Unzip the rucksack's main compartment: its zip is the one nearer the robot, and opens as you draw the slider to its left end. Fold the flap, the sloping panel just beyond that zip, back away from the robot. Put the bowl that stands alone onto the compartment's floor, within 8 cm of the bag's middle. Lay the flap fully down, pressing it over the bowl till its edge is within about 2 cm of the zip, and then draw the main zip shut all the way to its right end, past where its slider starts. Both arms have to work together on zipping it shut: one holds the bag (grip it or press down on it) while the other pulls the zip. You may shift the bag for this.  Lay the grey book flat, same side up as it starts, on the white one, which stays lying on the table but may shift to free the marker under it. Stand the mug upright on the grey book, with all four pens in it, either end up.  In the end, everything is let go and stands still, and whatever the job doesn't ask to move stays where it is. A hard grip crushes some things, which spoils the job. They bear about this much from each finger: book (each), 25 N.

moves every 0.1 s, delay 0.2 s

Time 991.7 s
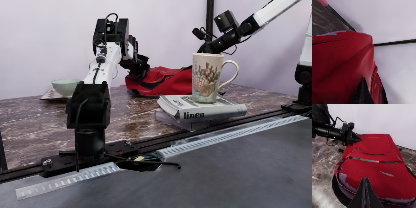C514 R537522545426551543551501586004 L489538568543534584534408520000

R508508509500502497497 L490513500496496502500
R506508507 L489512500496496502500
R506508507 L489512500496496502500
R506508507 L489512500496496502500
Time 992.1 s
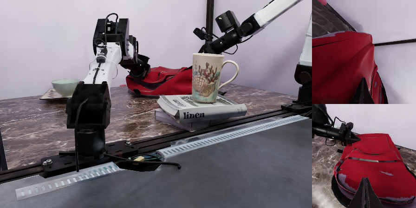C514 R538522546426551543551501586004 L489538568543534584534408520000

R506508507 L489513500496496502500
R506508507 L489512500496496502500
R505508506 L489512500496496502500
R504508505 L489512500496496502500
R503508503 L489512500496496502500
R502508502 L489512500496496502500
R502507501 L489512500496496502500
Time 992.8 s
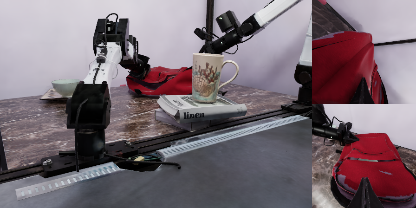C514 R539522547426551544551500586004 L489538568543534584534408520000

R501507501 L489512500496496502500
R501507501 L489513500496496502500
R501507501 L489512500496496502500
R501507501 L489513500496496502500
R501507500 L489512500496496502500
R501507500 L489512500496496502500
R501507500 L489513500496496502500
R501506500 L489513500496496502500
R501506499 L489512500496496502500
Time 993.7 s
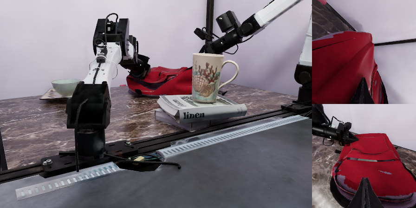C514 R539522548427551545552499585004 L489538568543534584534408520000

R500506498 L489512500496496502500
R500506498 L489512500496496502500
R500506498 L489512500496496502500
R501506499499497499497 L491514500496496502500
R502506501499495500497 L493515501496496502500
R504507502499493500497 L493515501496496502500
R505508503499492499497 L493515500496496502500
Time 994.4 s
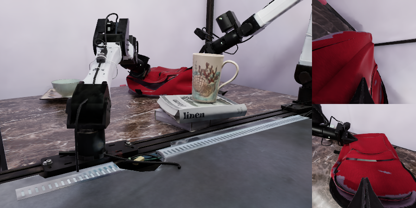C514 R539523548427551545552499585004 L489538568543534584534408520000

R506508503499490498497 L493515500496496502500
R507509502499489498497 L494515500496496501500
R508509503499489498497 L494515500495496501500
R509509504499489498497 L493515500495496501500
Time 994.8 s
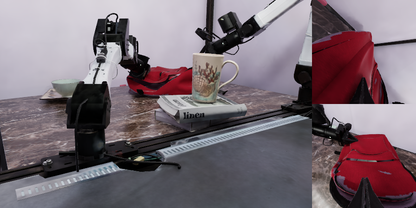C514 R541522551423549541547499588004 L489538568543534584534408520000

R509509504499489498497 L493515500496496502500
R510509505500489498497 L493515500496497502500
R510508507500489498497 L493514500496497502500
R510507509500489499497 L492514500496497502500
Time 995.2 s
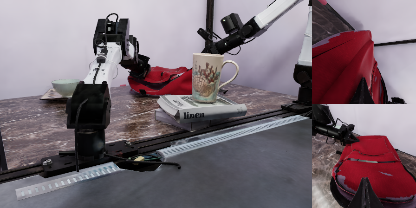C514 R542522553419547535539499592004 L489538568543534584534408520000

R510506510501489500497 L491515500495497502500
R509505511502490501497 L491515500495497502500
R509505513502491502497 L491514500496497502500
R509504515501492503497 L491514500496497502500
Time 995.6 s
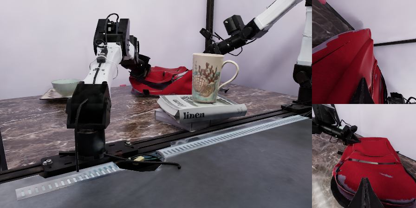C514 R544522557414543528530498595004 L490538568543534584534408520000

R511506518501495503497 L491514499496497502500
R512508518500498502497 L490514499496497502500
R512510516499499501497 L490514499496497502500
R511512514 L490514500496496502500
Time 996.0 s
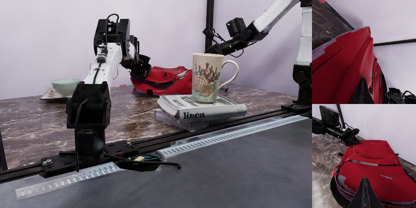C514 R546522561410536522523497597004 L490538568543534584534408520000

R511513513498501499497 L490514499496496502500
R512515513497502498497 L490514499496496502500
R513517513496503497497 L490514499496497501500
R513519513496504497497 L490514499496497501500
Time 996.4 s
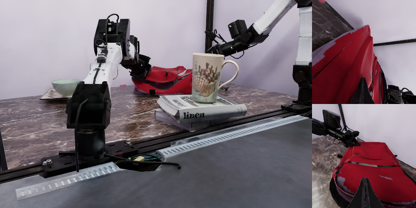C514 R547522563408533520520496598004 L490538568543534584534408520000

R513520512495504496497 L490514499496497501500
R513520511495505495497 L490514499496497501500
R512520508494505495497 L490514499496497501500
R512520507494505494497 L490514499496497501500
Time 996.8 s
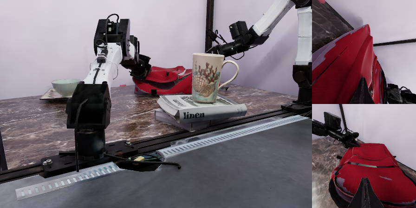C514 R548522565407530520520496598004 L490538568543534584534408520000

R511520506494505494497 L490514499496497501500
R511520506493505494497 L490514499496497501500
R511520506493505494497 L490514499496497501500
R511520506493505494497 L490514499496497501500
R511520505493505494497 L490514499496497501500
R511520505493505494497 L490514499496497501500
R511520505493504494497 L490514499496497501500
R511520505493505494497 L490514499496497501500
R511520505493505494497 L490514499496497501500
R511520505493504494497 L490514499496497501500
R500500500500500500497 L500500500500500500500
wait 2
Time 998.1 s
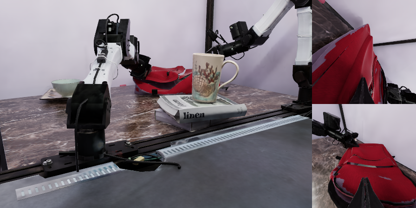C514 R548522565407530521520495598004 L490538568543534584534408520000

hold
L499497494493500501500
L498494489487500501500
L496480489488498501500
L495465491491497502500
L495462493495497501500
L496453486496494503500
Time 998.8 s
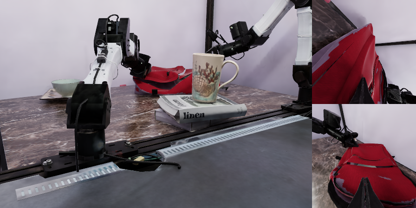C514 R548522566407530521520495598004 L489538567541543580535411530000

L498443480498491504500
R507511499496506495497 L503444468496489505500
R513521498492513491497 L508446462495488504500
R513521498492512491497 L513446474501493502500
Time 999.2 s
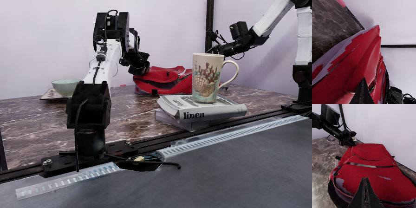C514 R548522566407530521520495598004 L486538561532555577536418544000

R512519492489516488497 L519443476503495500500
R508519484484518486497 L522434479507496499500
R506519482484516487497 L519433485509497498500
R505519481484510490497 L519419503517499496500
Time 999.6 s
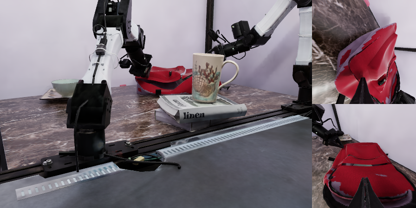C514 R551522568414535537536491593004 L487548543520576561539436567000

R503519481486504493497 L518399524527501493500
R502518481487501494497 L515392531531501492500
R501518480488499495497 L515391533532501491500
R501518480488499495497 L516391533532501491500
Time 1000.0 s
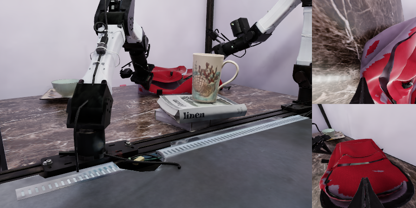C514 R552522568418538542543493590004 L488552538517582555539443572000

R501518480489498495497 L516394533531502492500
R500518481490497495497 L515406531529502493500
R500518483491496496497 L513424528525502494500
R500518485491497495497 L510446519519502495500
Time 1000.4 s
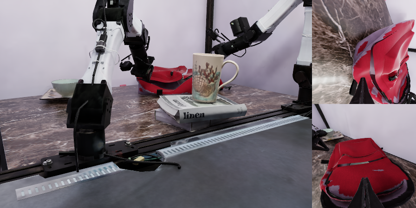C514 R552522567419540542544495590004 L489539541519575563537435566000

R501514482492502495497 L514464501510501497500
R502511478492507495497 L518477485503500499500
R503508477494511495497 L523483473498499501500
R505504480496514496497 L524489466495499502500
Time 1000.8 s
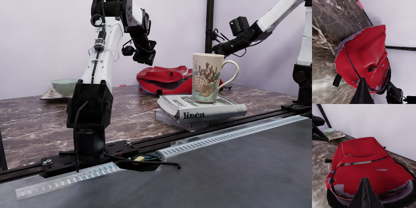C514 R551523563419542540544498590004 L493525543523567571535426558000

R506503483498515497497 L513497477496498502500
R507503484499516497497 L500506488497497503500
R507503484499516497497 L491513498498496503500
R507503484499516497497 L489516502498496503500
